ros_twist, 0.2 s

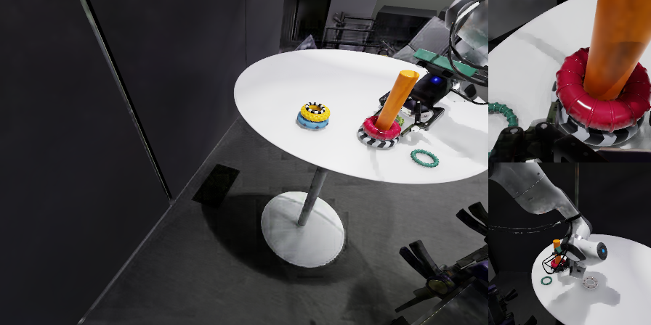R 545 -39 33, 0 77 -64, 100 0 0, 88. Camera 272 544 403, 63 -30 -72, -43 -90 0

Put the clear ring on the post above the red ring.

twist: {linear: {x: 0.005, y: -0.124, z: 0.043}, angular: {x: 0.00, y: 0.00, z: 0.00}}
gripper: {position: 0.088}
